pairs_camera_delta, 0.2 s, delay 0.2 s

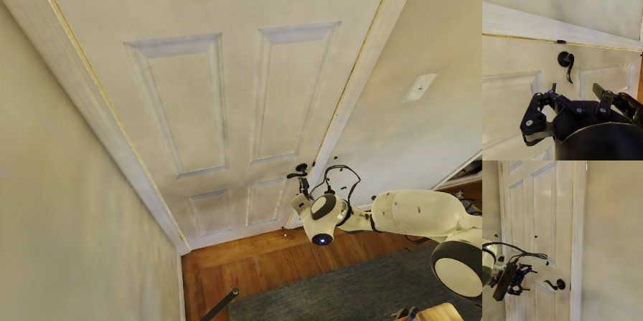R 276 124 1085, -1 -43 90, 2 90 43, 88. Camera 1101, 0 -62 -79

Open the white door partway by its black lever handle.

position x=-6 y=-5 z=+10 rotation rx=+0.9 ry=-2.2 rz=-1.3
